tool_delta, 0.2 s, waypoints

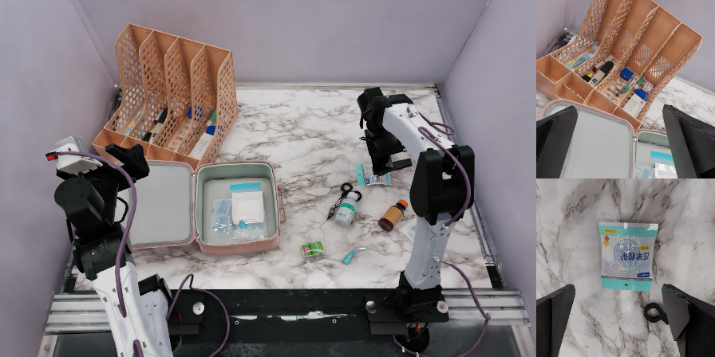R 329 876 576, 47 88 8, 7 6 -100, 88. L -315 657 436, -13 6 99, 91 -40 14, 89. Camera 968, 1 87 50, 100 -1 0

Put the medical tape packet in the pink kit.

R497503525493503500501 L500500500
